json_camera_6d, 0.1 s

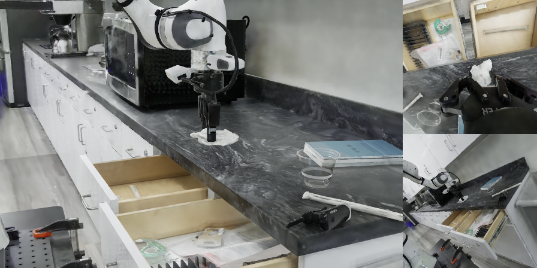R 19 4 1281, 1 97 22, -21 -22 95, 55. Camera 399, 0 -97 -25
{"arm": {"position": [0.019, 0.004, 1.281], "rotation": [-0.977, 0.054, -0.207, -0.214, -0.218, 0.952], "gripper": 0.055}}

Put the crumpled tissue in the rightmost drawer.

{"arm": {"position": [0.010, 0.004, 1.238], "rotation": [-0.979, 0.050, -0.196, -0.202, -0.240, 0.950], "gripper": 0.015}}
